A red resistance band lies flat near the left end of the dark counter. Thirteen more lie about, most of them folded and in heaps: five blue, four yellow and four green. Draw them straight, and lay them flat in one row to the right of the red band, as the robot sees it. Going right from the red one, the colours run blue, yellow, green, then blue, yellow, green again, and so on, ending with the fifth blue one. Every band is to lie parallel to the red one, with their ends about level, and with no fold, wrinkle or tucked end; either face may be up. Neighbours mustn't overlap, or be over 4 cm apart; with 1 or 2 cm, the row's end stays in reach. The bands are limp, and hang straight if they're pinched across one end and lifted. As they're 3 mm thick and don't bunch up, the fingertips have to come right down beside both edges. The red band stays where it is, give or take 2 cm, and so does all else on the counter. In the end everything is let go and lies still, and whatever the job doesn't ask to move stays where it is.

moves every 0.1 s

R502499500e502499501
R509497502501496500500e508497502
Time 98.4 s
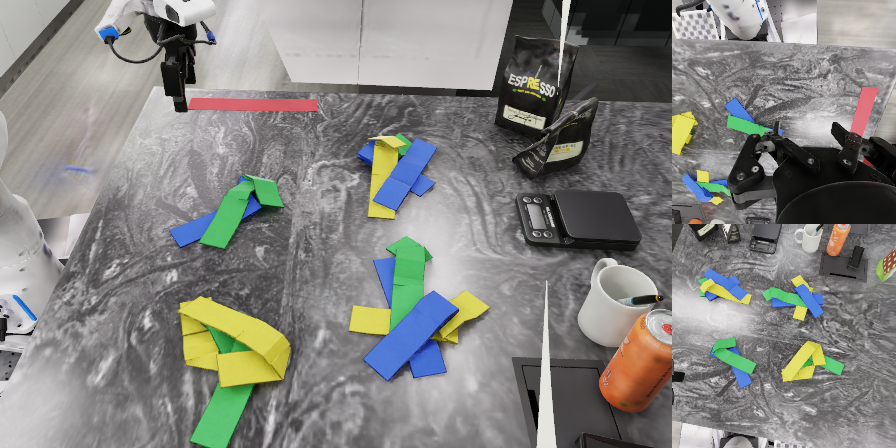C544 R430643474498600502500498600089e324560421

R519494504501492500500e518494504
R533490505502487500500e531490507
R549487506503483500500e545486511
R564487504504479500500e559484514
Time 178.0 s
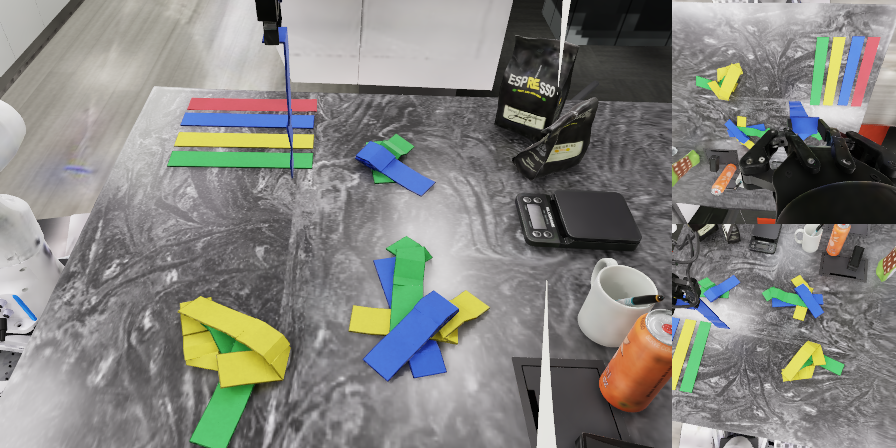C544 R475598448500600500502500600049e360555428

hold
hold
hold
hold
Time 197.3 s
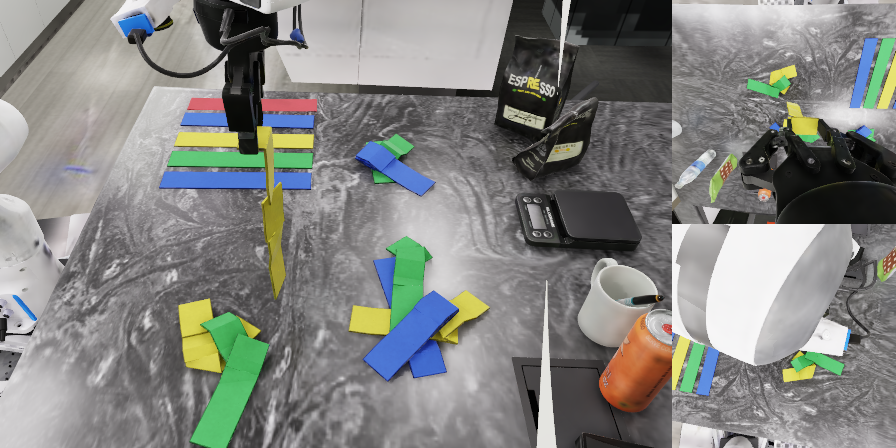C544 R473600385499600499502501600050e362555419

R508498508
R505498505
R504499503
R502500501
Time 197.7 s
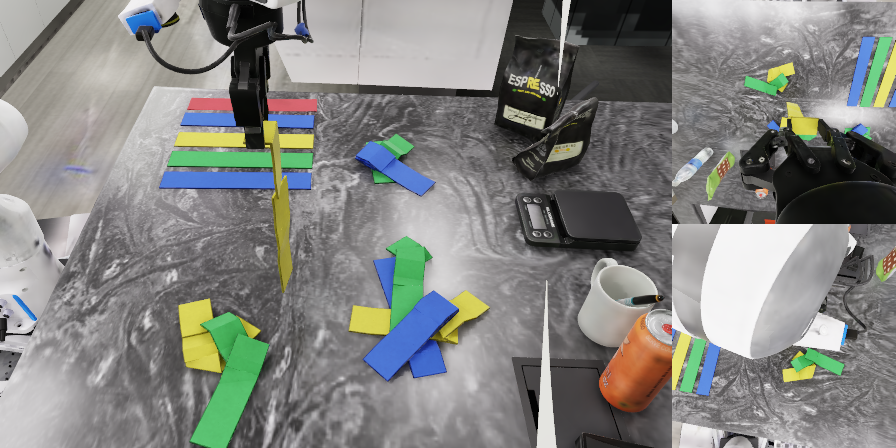C544 R474599387500600500501500600050e363555419

hold
hold
hold
hold
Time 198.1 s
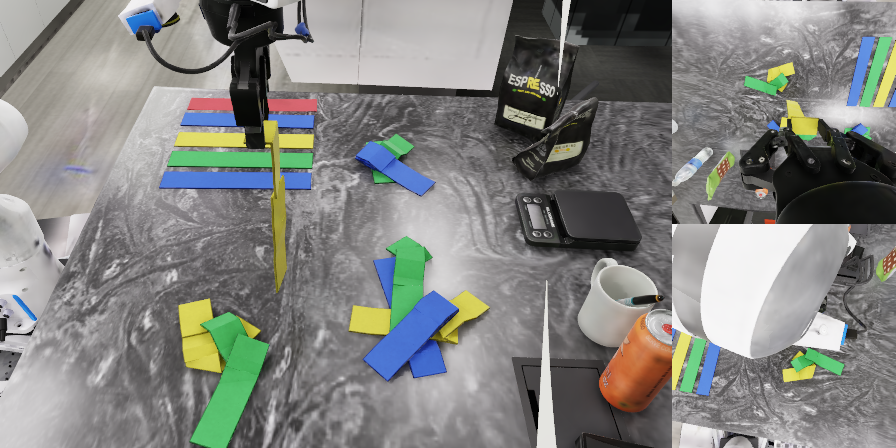C544 R474599387500600500501500600050e363555419

hold
hold
hold
hold
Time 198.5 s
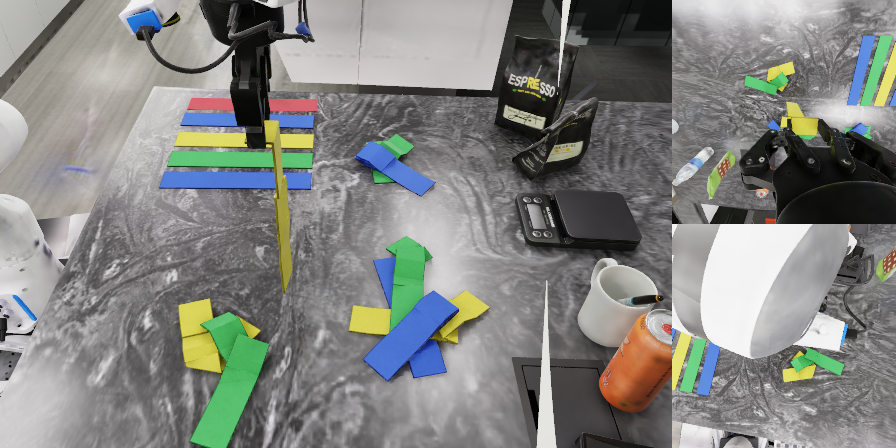C544 R475599386500600500501500600050e363555419

hold
hold
hold
hold
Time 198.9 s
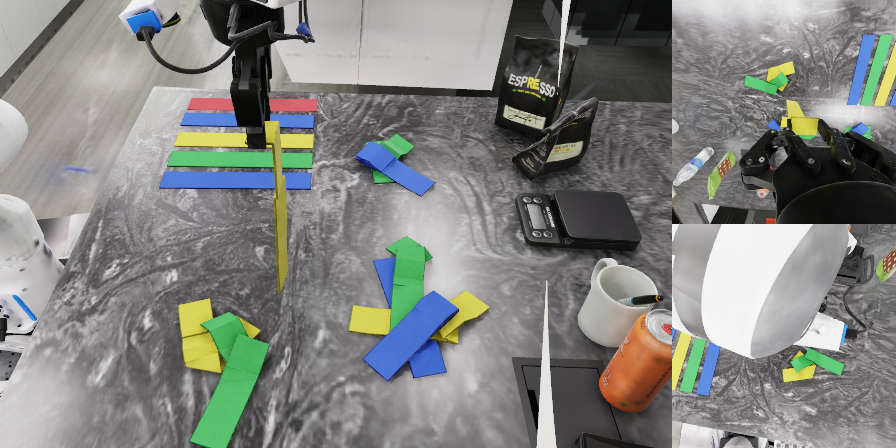C544 R475599386500600500502500600050e363555419

hold
hold
hold
hold
hold
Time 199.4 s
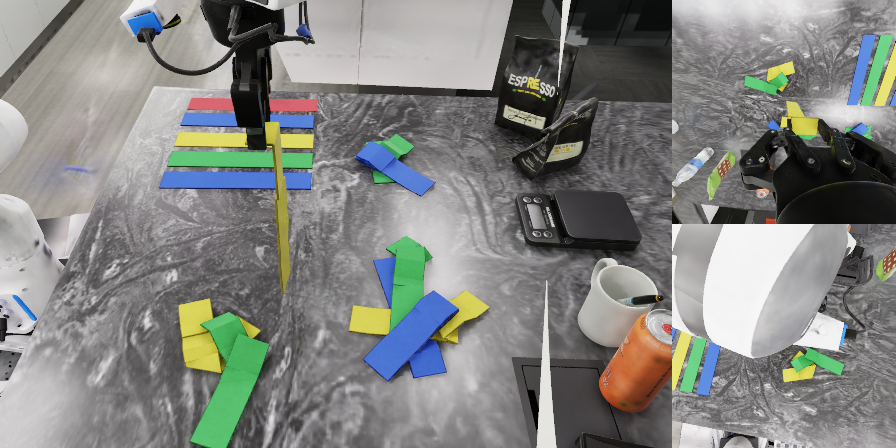C544 R475599386500600500502500600050e363555419

hold
hold
hold
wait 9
R509500510e509501500
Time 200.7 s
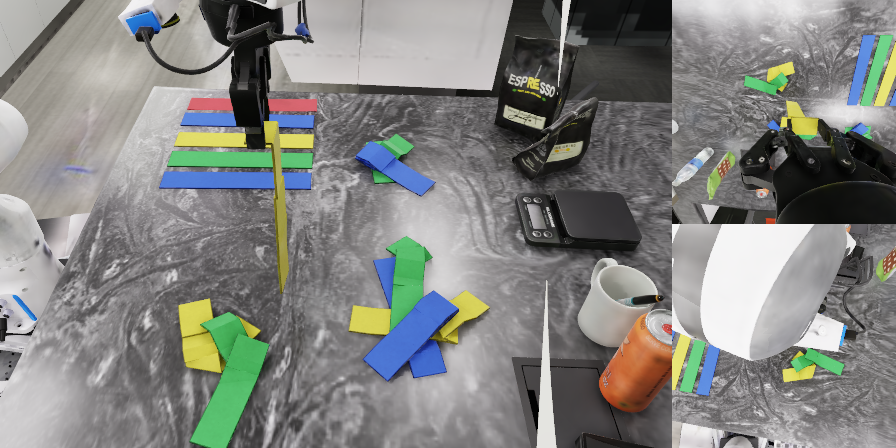C544 R475599387500600500502500600050e363555419

R532503538e525504502
R559508578e548508507
R581516618e570515513
R568514595e564515510
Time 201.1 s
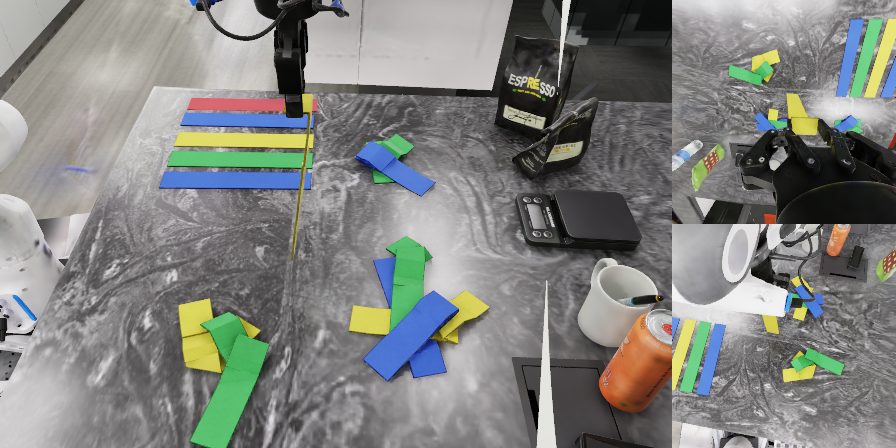C544 R488601410502600498501502600050e370556422

R566519604503501502490e570521515
R557519598504502502490e567524519
R546514585503502501490e557523519
R532509555e542518514
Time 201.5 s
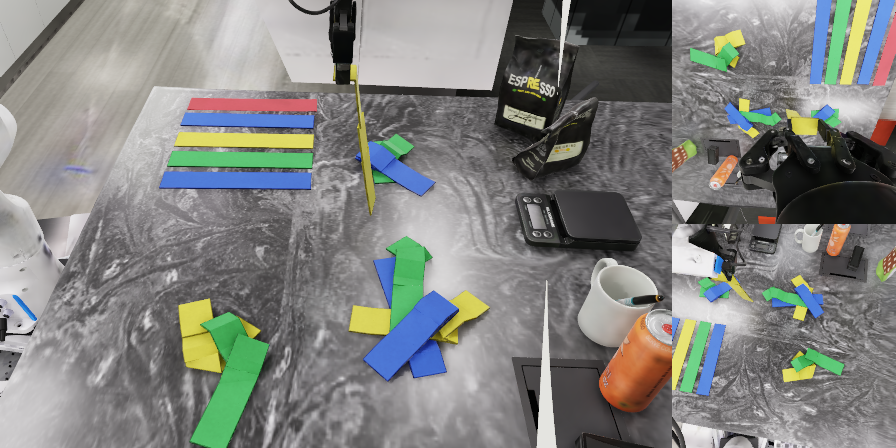C544 R502608440501600500502500600050e384560426

R520502525
R513497503
R508495496
R506496497
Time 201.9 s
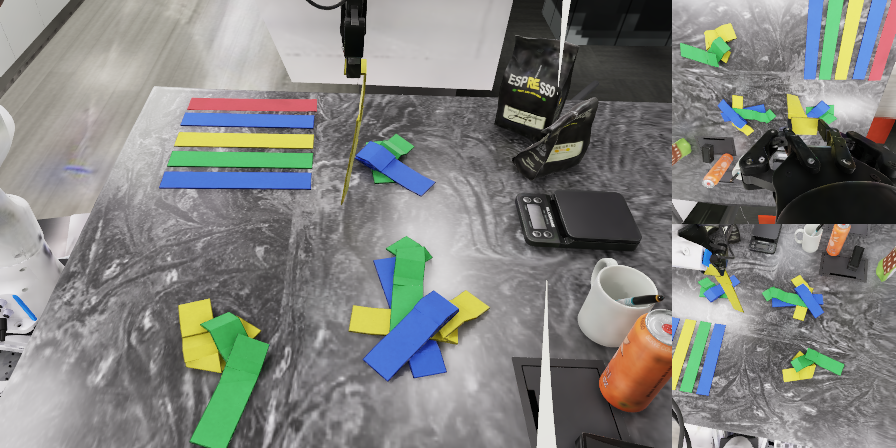C544 R505608443502600500502500600050e388562428

R504498498
R503500499
hold
hold
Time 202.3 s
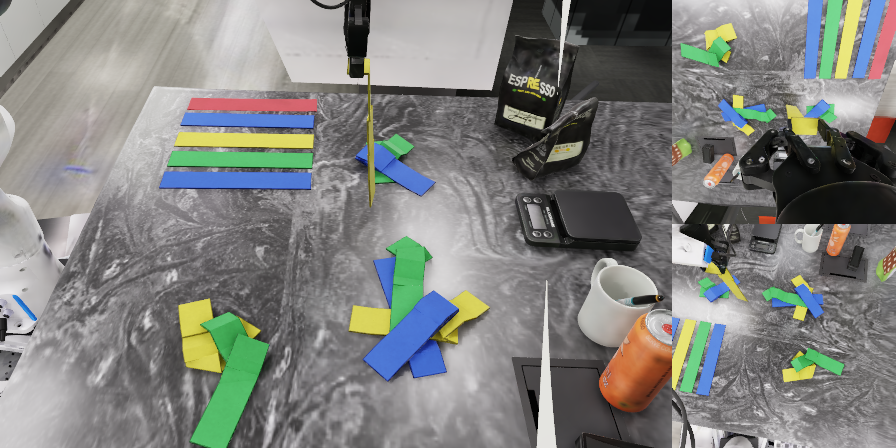C544 R506608443501600501503499600050e390563428

hold
hold
R498499500
R498499500
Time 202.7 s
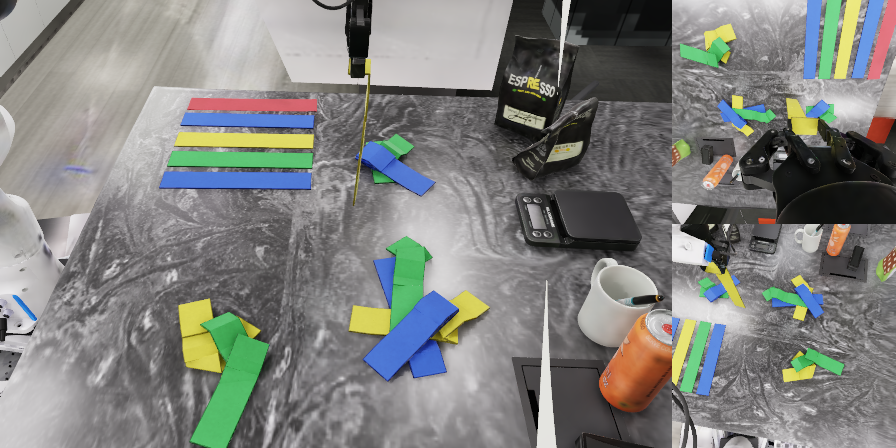C544 R506608443500600501503499600050e391564428

R498499500
hold
hold
hold
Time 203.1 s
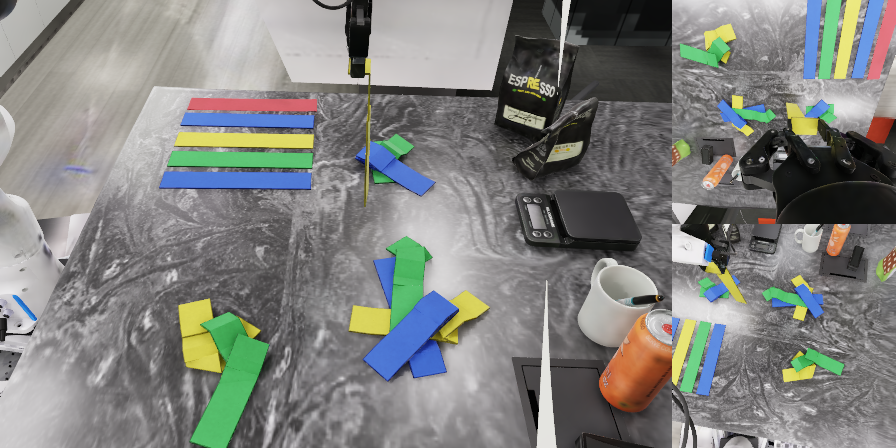C544 R506608443500600501503499600050e391564428

hold
hold
hold
hold
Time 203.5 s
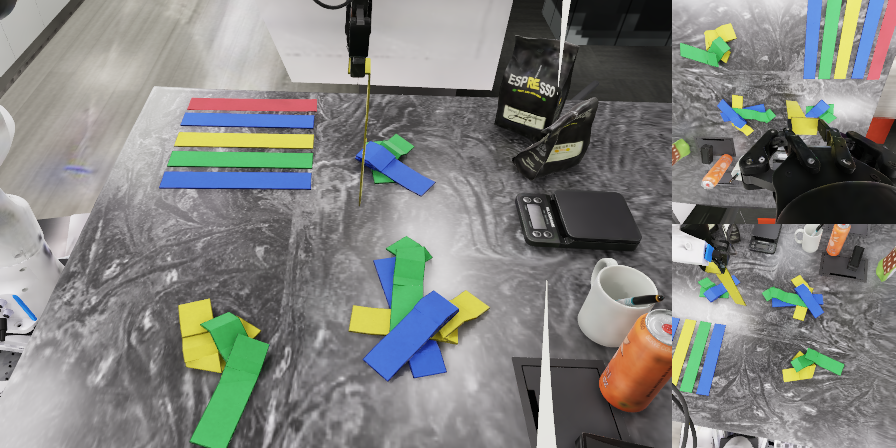C544 R506608443500600501503499600050e391563428

hold
hold
R496504500
R493507500
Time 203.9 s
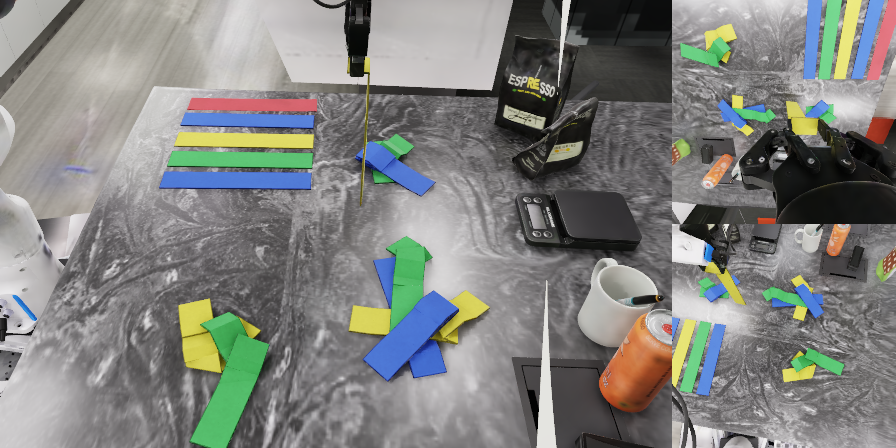C544 R506607443500600501502499600050e390563428

R485519500
R479530500
R483526500
R474524500
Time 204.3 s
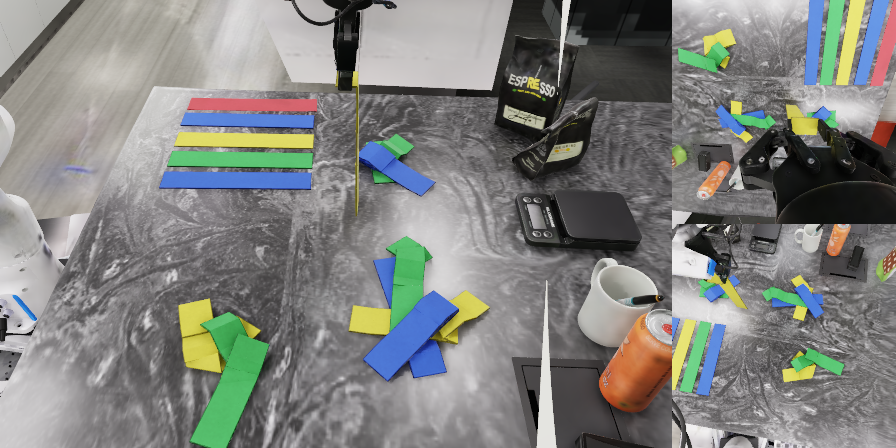C544 R501614443498600501502499600050e385561427

R466521500
R467518501
R461513501
R457507501
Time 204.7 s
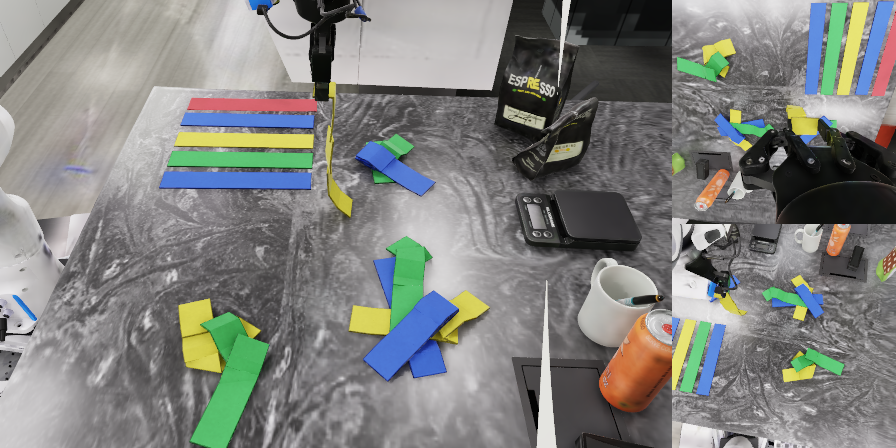C544 R491618443497600501502499600050e375557426

R457504501
R455505502501501497490
R454508502501501497490
R458510502500501497490
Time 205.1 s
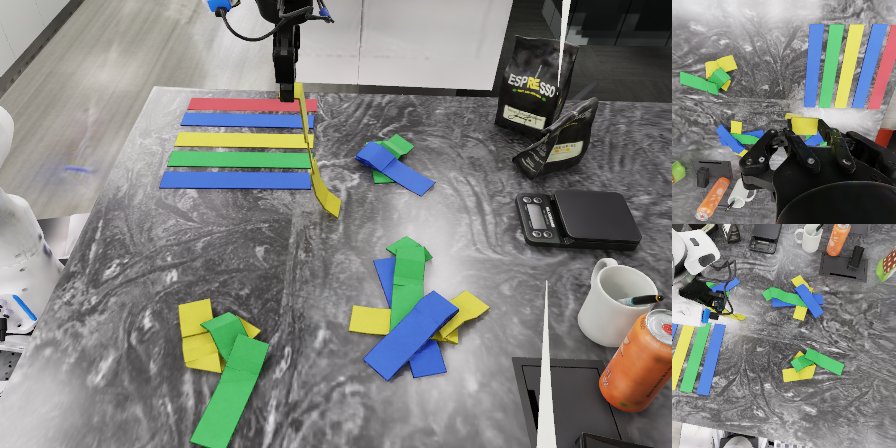C544 R478619443497600502501498600050e362555425

R460518502500502497490
R462525503500502497490
R463530503500502497490
R464535503500502498490
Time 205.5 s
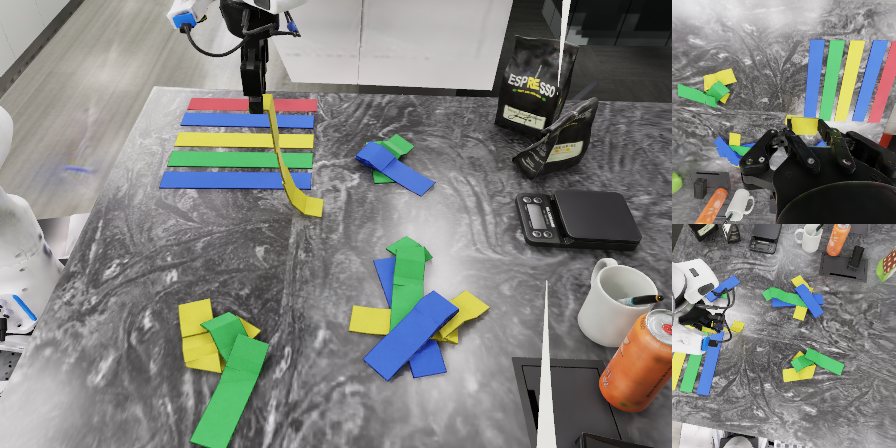C544 R466625443496600502500498600050e350555423

R465537503500502498490
R467538503499503498490
R477528503499503497490
R477528504499503497490
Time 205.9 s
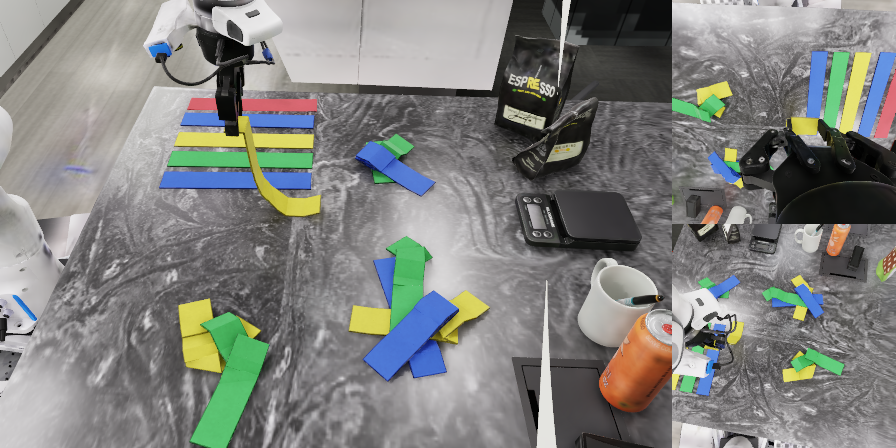C544 R456635443494600502500498600049e342555422

R476529504499502497490
R473533504499502497490
R480526503499502497490
R479527503499503497490
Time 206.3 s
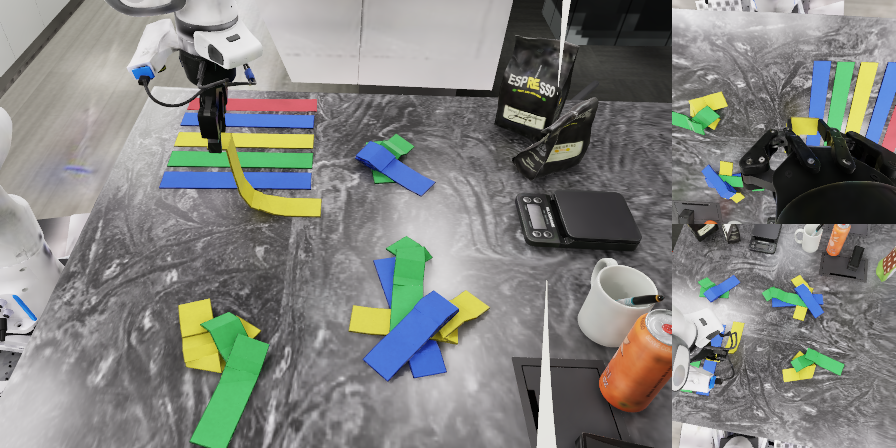C544 R448644443493600502500498600049e336557421

R477528503499503497490
R474532503499503497490
R480525503499503497490
R479526503499502497490
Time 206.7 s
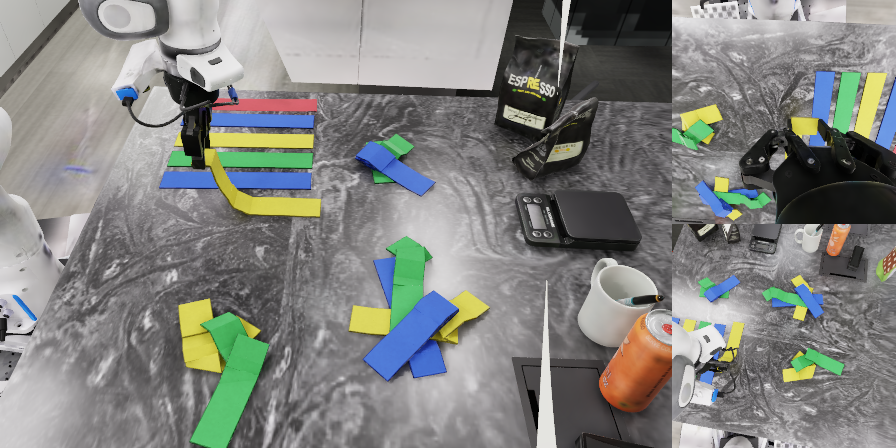C544 R440652443492600502500498600049e330558420

R478528503499502497490
R475532504499502497490
R481525504499503497490
R480526503499503497490
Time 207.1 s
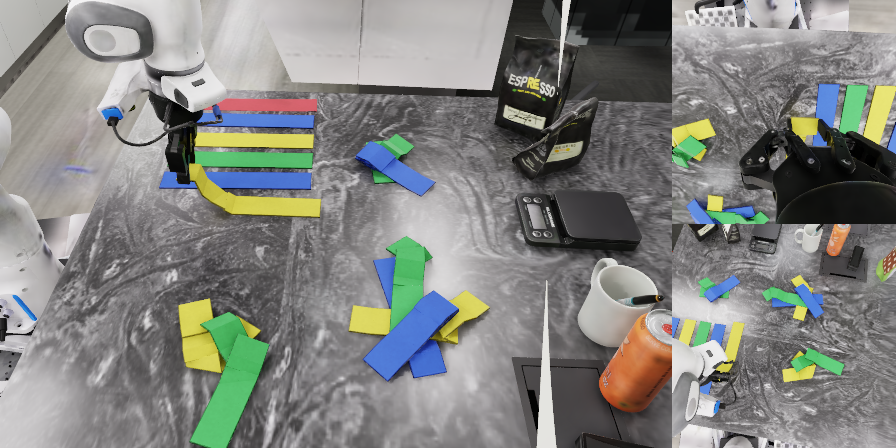C544 R432661443491600502500498600049e325560419

R479528503499503497490
R476533503499502497490
R483525503499502497490
R482526502499502497490
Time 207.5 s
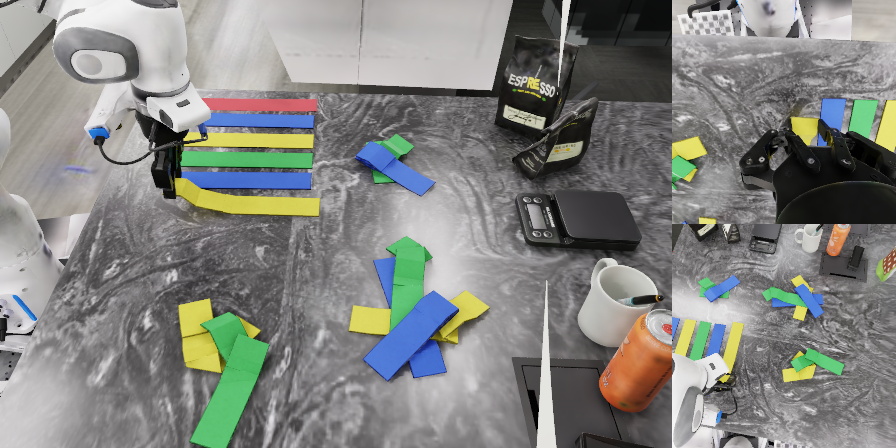C544 R425669443490599503500497600049e321562418

R481528502499502497490
R486524502499502497490
R488518502498502497490
R491511502498503497490
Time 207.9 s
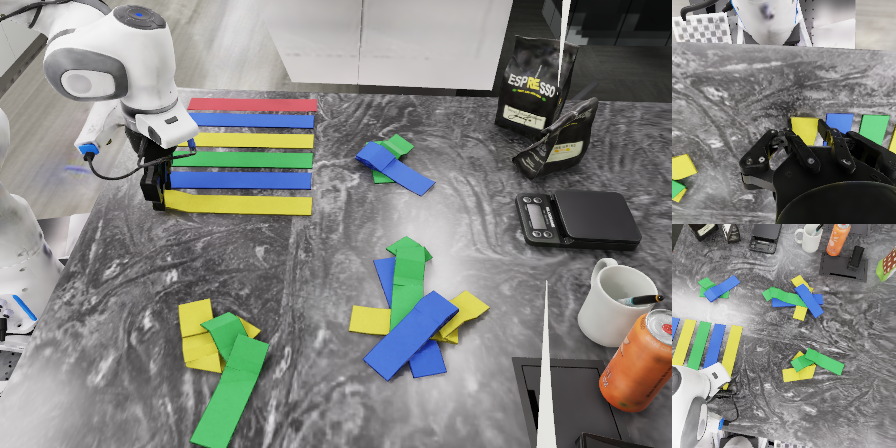C544 R418676443489599503500497600049e318563417

R496505503498503497490
R500502503498502496490
R503501502499502496490
R504501502499502497490
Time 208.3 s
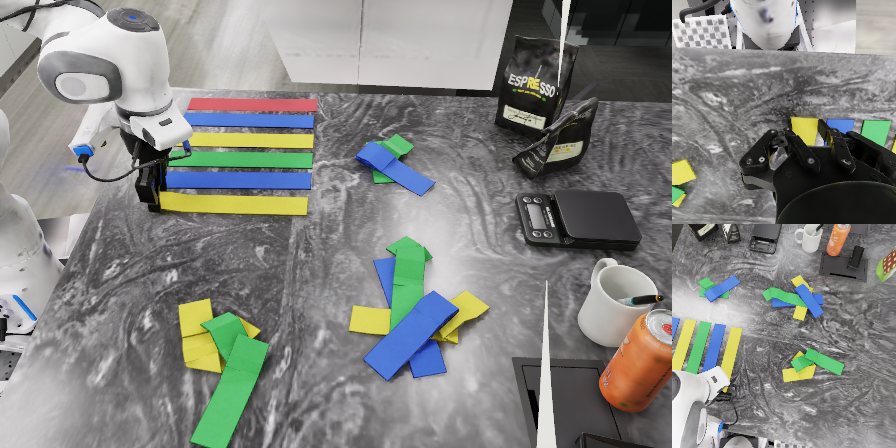C544 R416677443489599503501497600049e316564416

R505501502499502497490
R505501502498502497490
R505500502498502497517
R504500502499502498517
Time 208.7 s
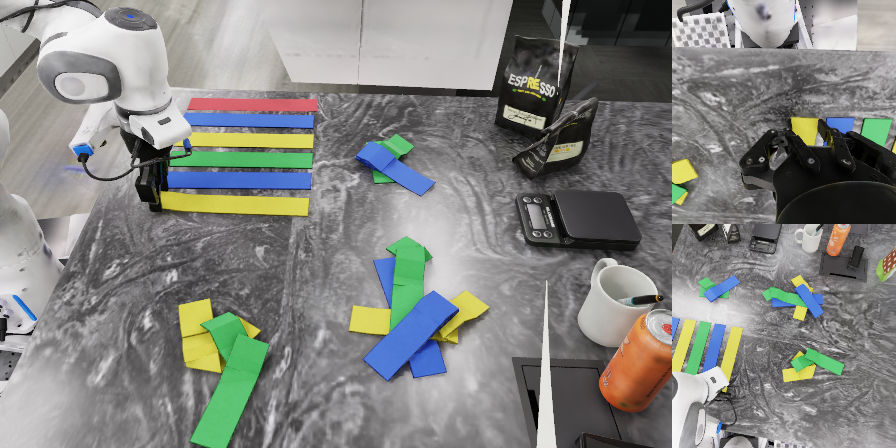C544 R417677444491600502502498600052e315565416

R503499501499501499517
R501499500500500500512
R500498499
R500497499
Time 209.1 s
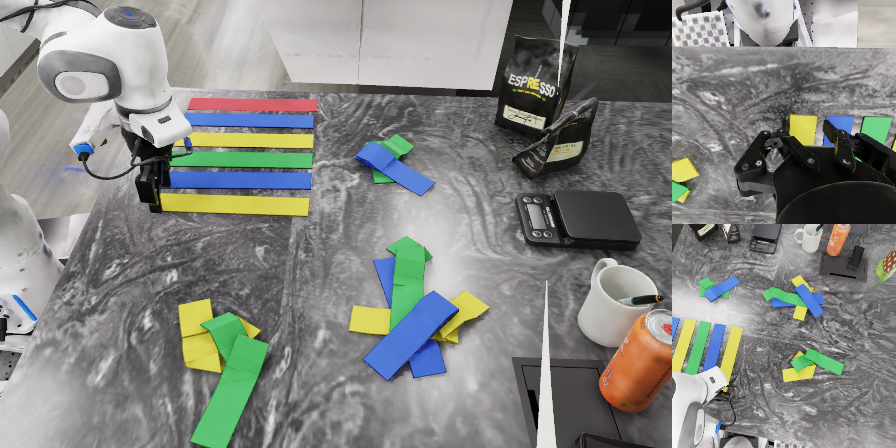C544 R418677444492600502503498600066e315565416

R500485499
R500472499
R499450499
R499432498
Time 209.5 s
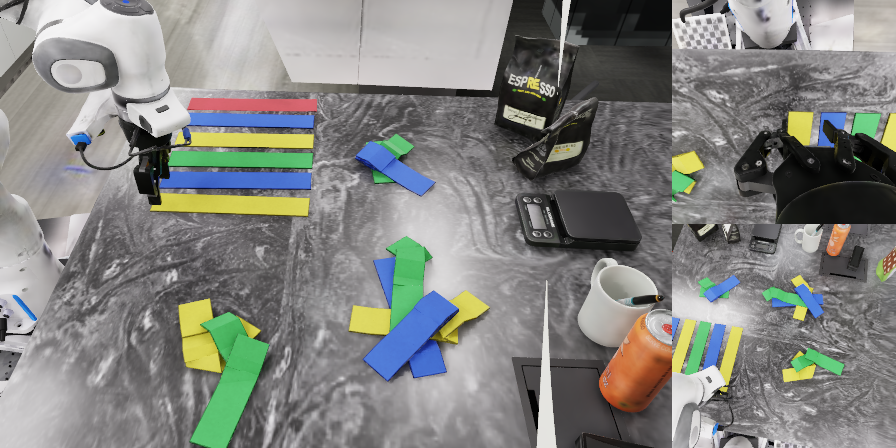C544 R418670445493600502502498600066e312566416

R499443497
R498462495
R497483492
R497494491499501503500
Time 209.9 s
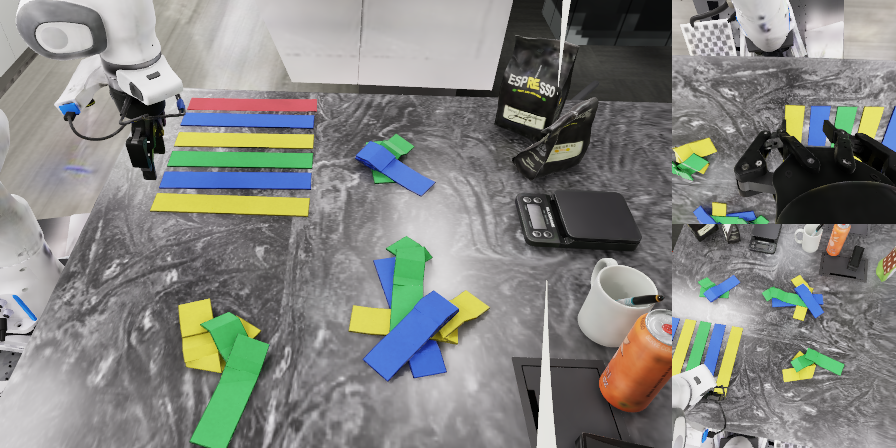C544 R418659446495600503502497600066e307570415

R498497491499501503500
R498497491499501503500
R499497492499500503500
R500497495
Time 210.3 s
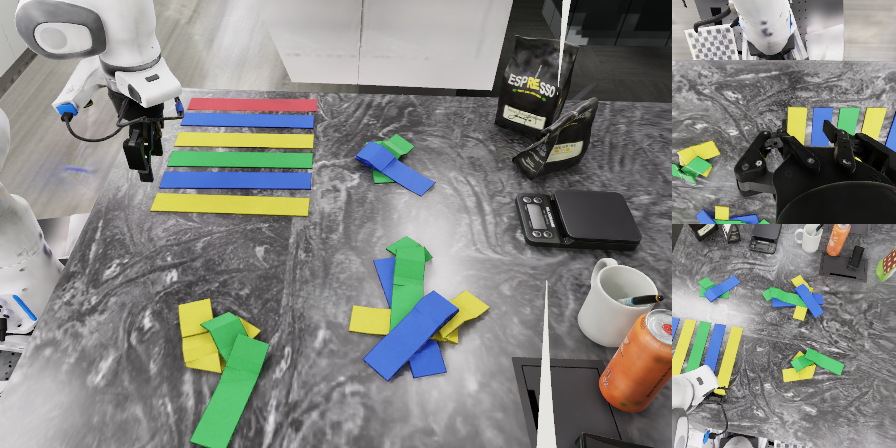C544 R417659444493600502503498600066e307569415

R501497498
hold
hold
hold
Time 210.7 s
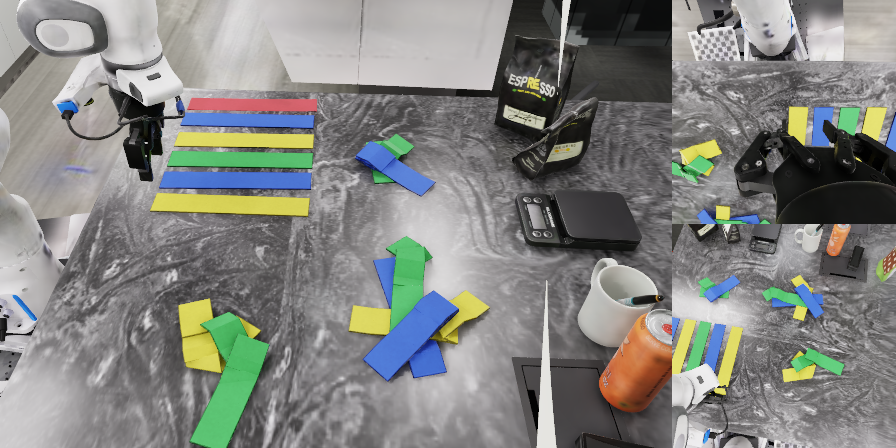C544 R418658444492600502503498600066e308569415

hold
hold
hold
hold
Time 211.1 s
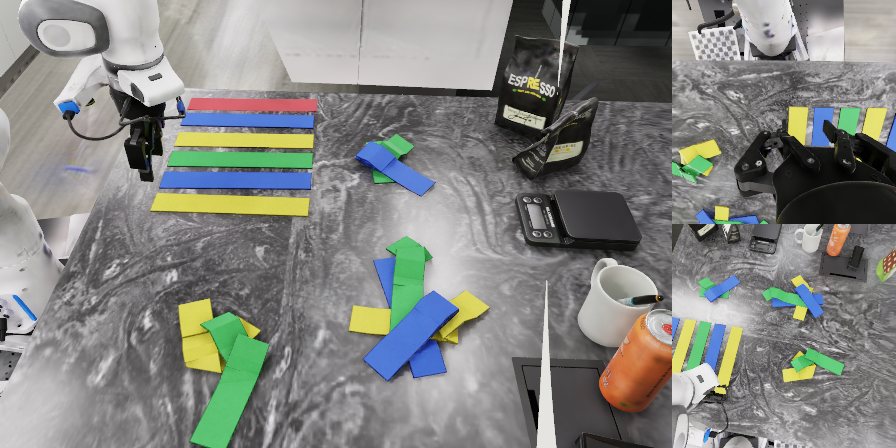C544 R418658444492600502503498600066e309569415

hold
R501500500e499501500
R503499498500499499500e501499502
R507498496500497499500e503497505
R512496493501495499500e507495508
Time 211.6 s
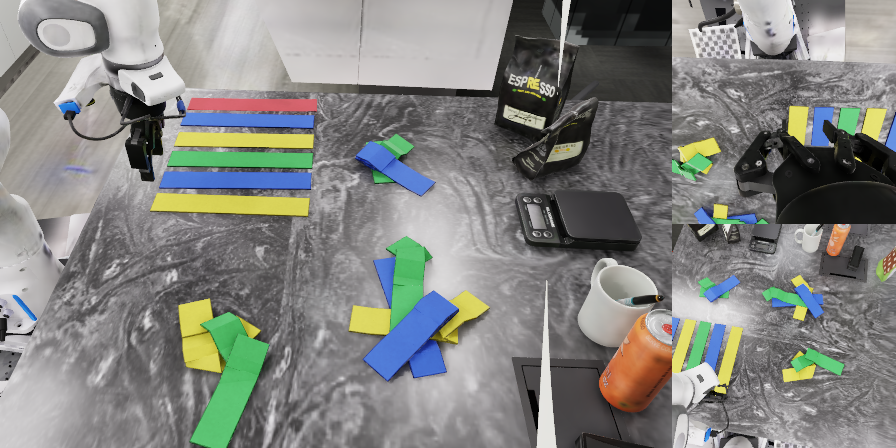C544 R418658444492600502500498600066e309568416

R518495489501493499500e511492512
R524494486501491499500e517488514
R529494483502489499500e522486516
R534494480502487499500e527484518
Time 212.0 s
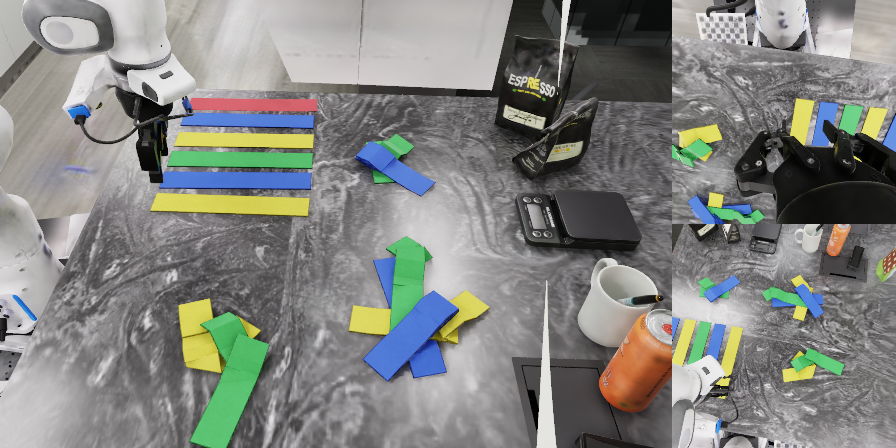C544 R423655439492600503491497599066e312566419

R538494476502486498500e531482518
R542495472502485498500e535482518
R544495468502483498500e538482517
R546495463502482497500e542482516
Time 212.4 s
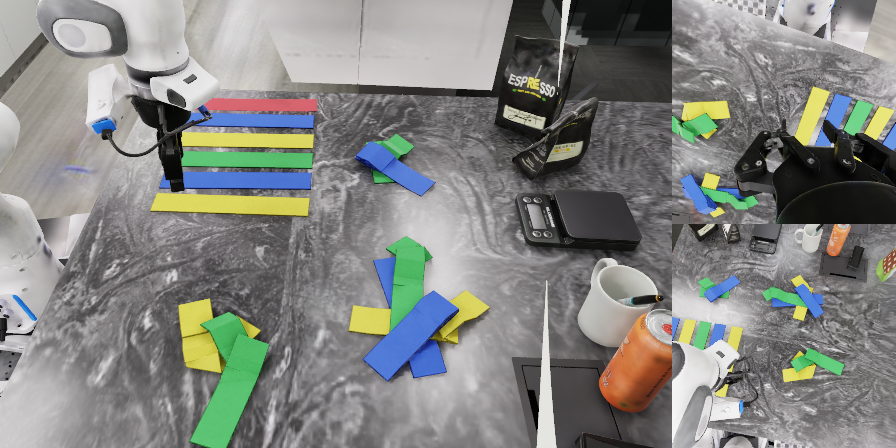C544 R432653432493600504477495597066e318563423

R548496458502481497500e544483514
R548497453501480497500e547484511
R547498449501479497500e549485508
R546499444501479497500e550487504
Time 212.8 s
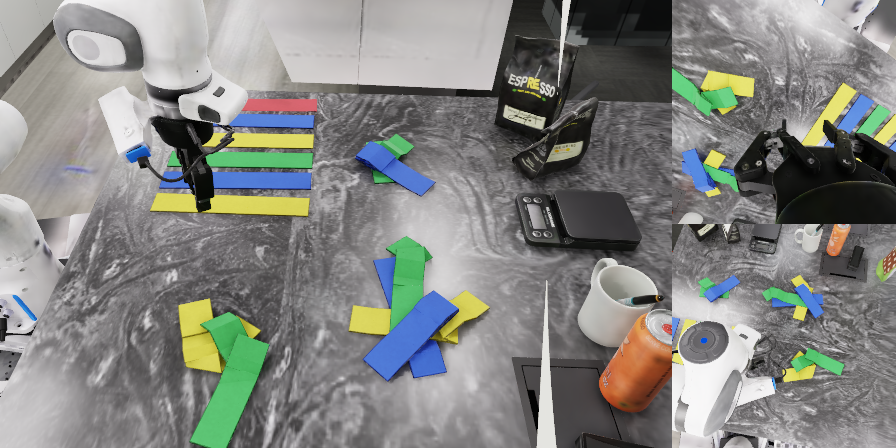C544 R444651415495600504455494589066e331558427

R545501440501479497500e551488501
R543502435500478497500e551490497
R540504432500478496500e551492494
R536505430500478496500e549495490
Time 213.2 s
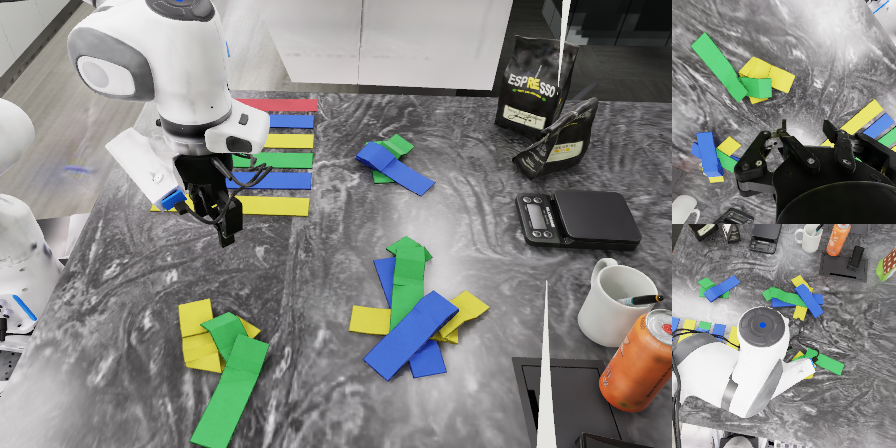C544 R454652395496600504437494577066e344555427

R532506428500479496500e547497487
R528507426499479497500e545498483
R524508426499479497500e543500481
R521509427498480497500e540502479
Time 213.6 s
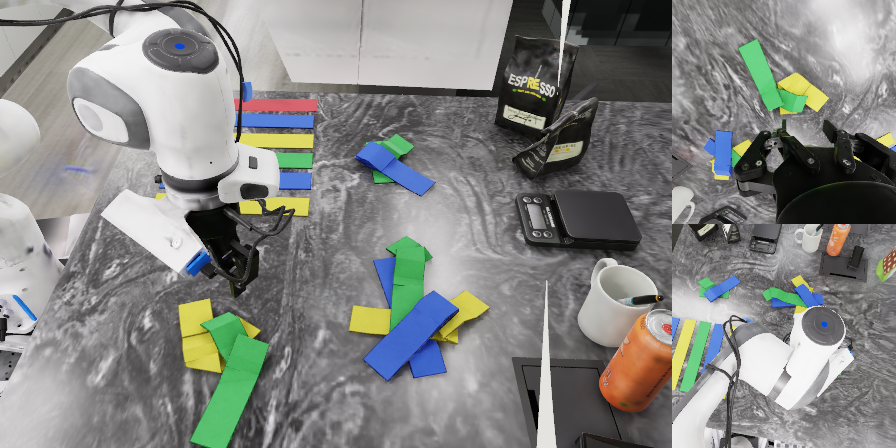C544 R458654372497600504422496562066e356555422

R517510429498481497500e536503477
R513510431498482497500e532504477
R510510435498483497500e529505477
R508510439498484497500e525506478
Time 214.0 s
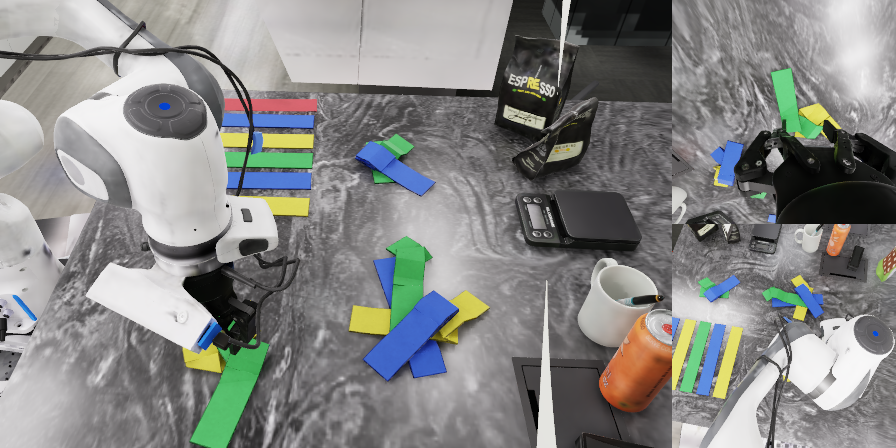C544 R458657351498600503412497547066e365556415

R506509445498485497500e522506479
R505508451498487497500e518506481
R505507458498489497500e515505483
R505506466498491497500e512505486
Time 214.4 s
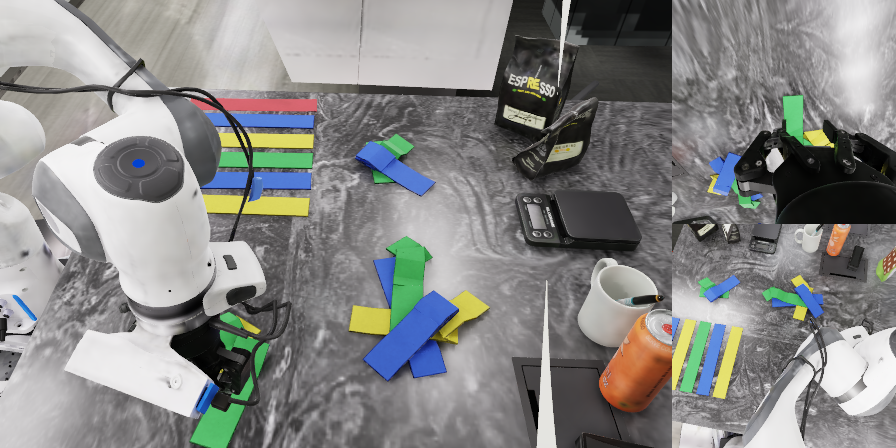C544 R456660336498600502407497536066e370557410

R506504474498493497500e509504489
R507502483498495497500e506503493
R509500491498497497500e503501497
R510498498498498497500
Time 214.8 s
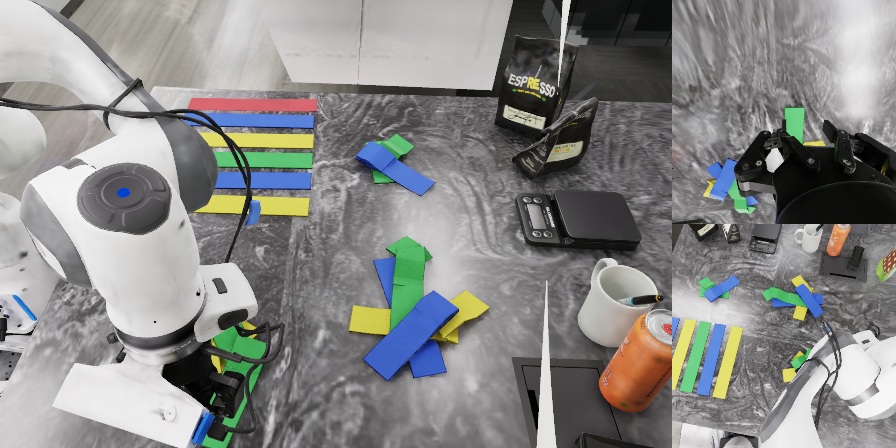C544 R455661330498600502405497532066e372558407

R511497501498499498500
R511497502498499498500
R510498502498499498500
R508499501
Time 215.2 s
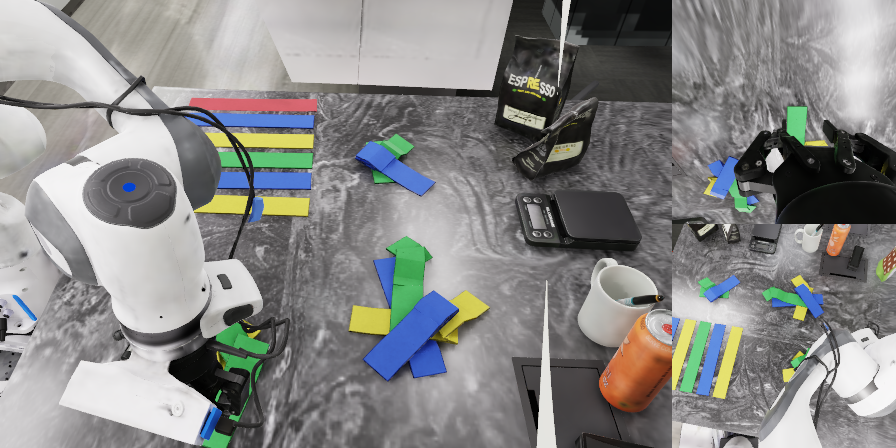C544 R457661330499600501405498530066e372558407

R505500500
hold
hold
hold
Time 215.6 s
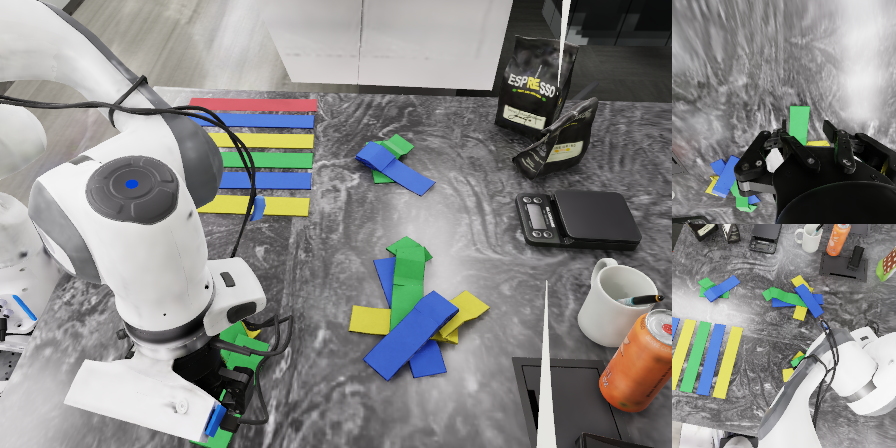C544 R458661330500600500405500530066e372558407

hold
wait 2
R500515501
R499530501
R499534501
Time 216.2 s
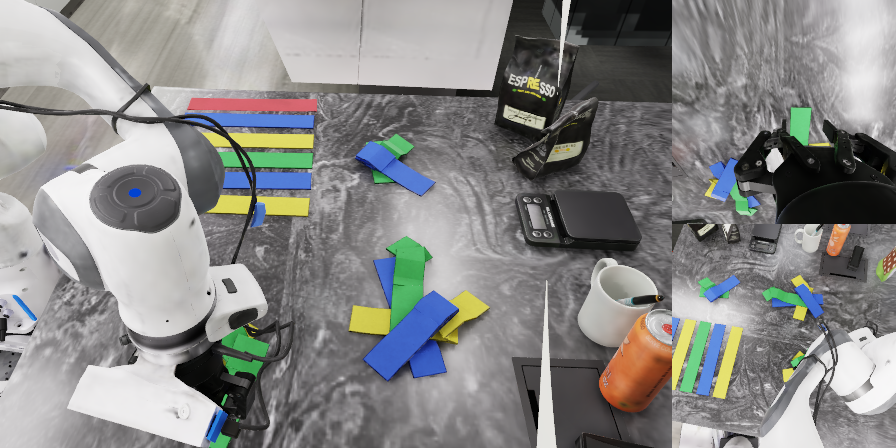C544 R458664330500600500405500530066e373559406

R498538502
R499537502
R499531502
R498525502
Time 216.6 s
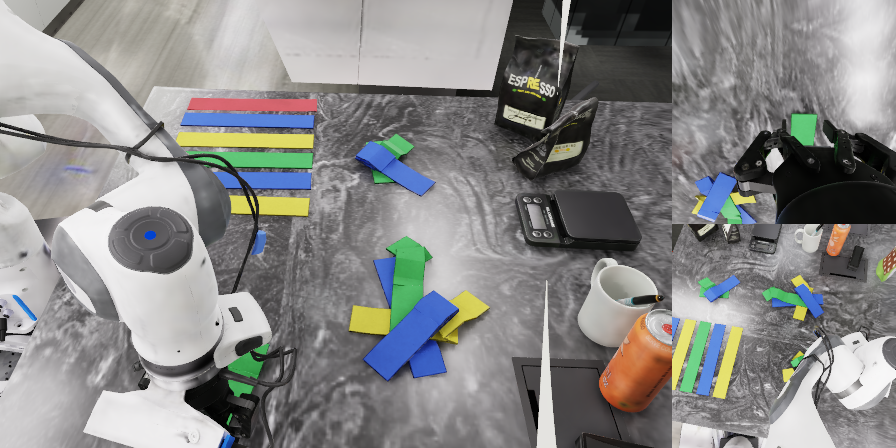C544 R458675330499600500405499530066e377560403

R498517502
R498510502
R498505502
R498503502
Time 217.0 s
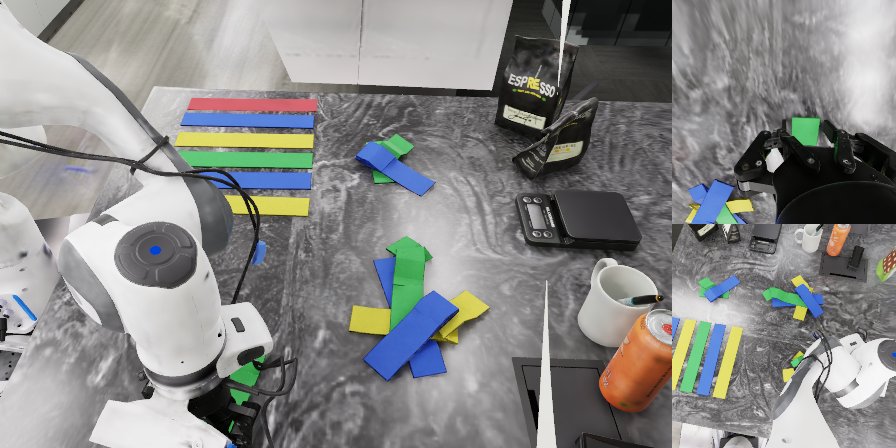C544 R458679330499600500405499530066e378561402

R498502502
R498502502
R498502502
R498502502
R498501502
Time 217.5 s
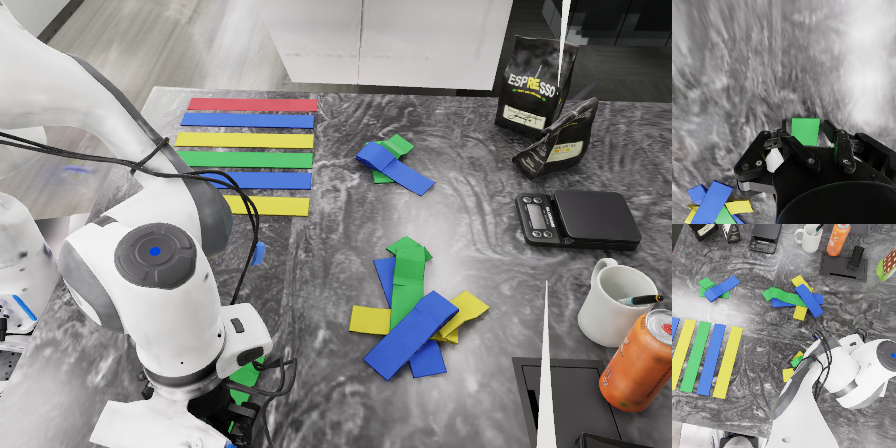C544 R458679330499600500405499530066e378561402

hold
hold
hold
R500499501500499499460
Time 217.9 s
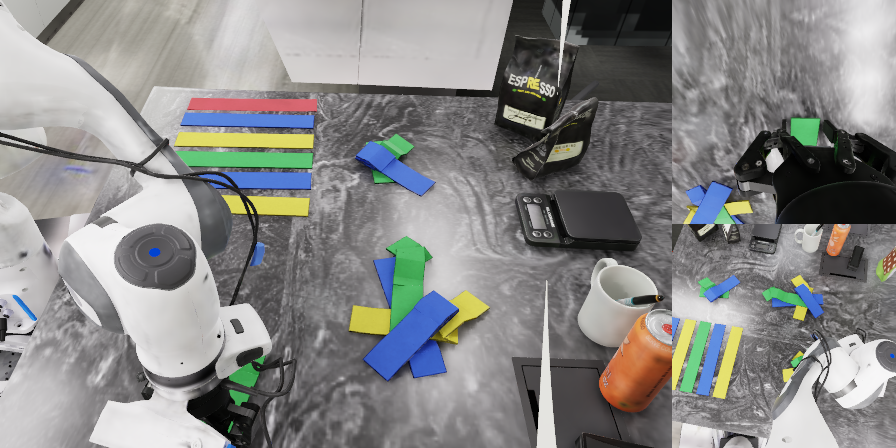C544 R458680330499600500405499530065e378561402

R500498501500499499460
R500498501500499499460
R498500502501499500460
R498500502501499500460
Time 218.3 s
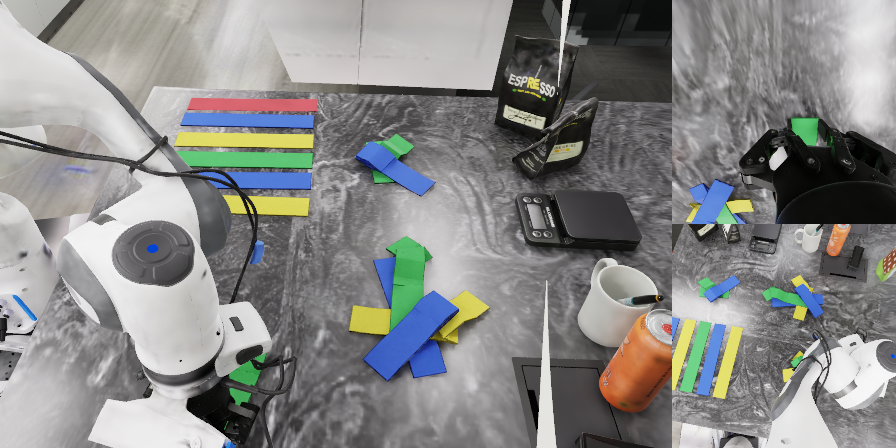C544 R458679330500600499405500530049e378561403

R498500502501499500460
R498495502501499500460
R498491502
R498480502
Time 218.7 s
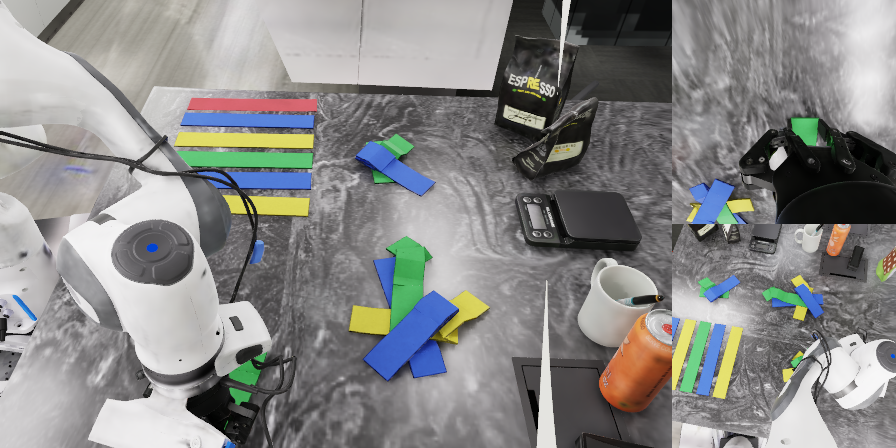C544 R458678330500600499405501530049e377561403

R498470502
R498456511
R500445519
R502436527502506501490
